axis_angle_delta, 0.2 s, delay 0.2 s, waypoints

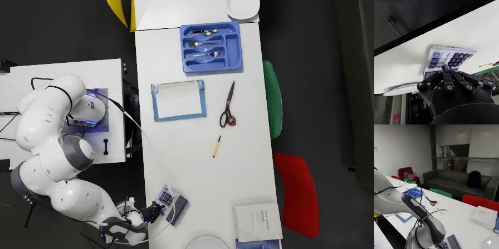R 369 -562 39, 67 2 -75, 24 94 24, 0. Camera 511 -181 1136, 1 6 -100, 100 -5 1

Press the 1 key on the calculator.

position: 0.4 2.9 1.9; rotation: 0.84 0.31 0.44 1.5; gripper: 0.0
